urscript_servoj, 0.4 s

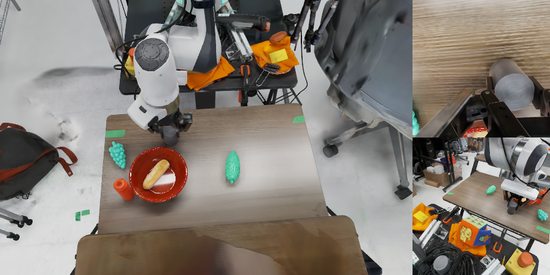R joints -11 29 1 -130 -2 159 -10, 521 -93 44, 0 0 -100, -2 100 0, 43. Camera 949 9 862, -45 0 -89, 1 100 0
servoj([-0.1953, 0.4989, 0.0099, -2.2612, -0.0413, 2.7673, -0.1662])
rq_move(130)

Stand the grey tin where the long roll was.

servoj([-0.0608, 0.4077, 0.0074, -2.3394, -0.0581, 2.7530, -0.0073])
rq_move(246)
